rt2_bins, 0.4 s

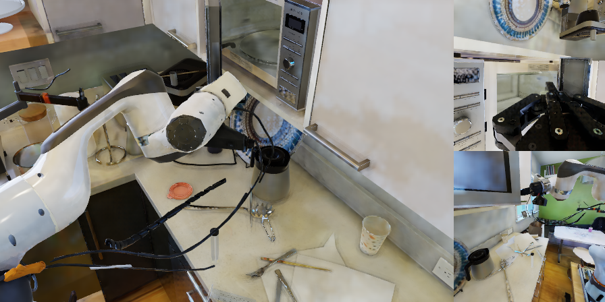R 586 190 576, 63 74 -23, -76 65 -1, 0. Camera 176 -581 1032, 37 70 -60, 88 -47 0

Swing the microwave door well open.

0 94 146 128 128 128 128 255
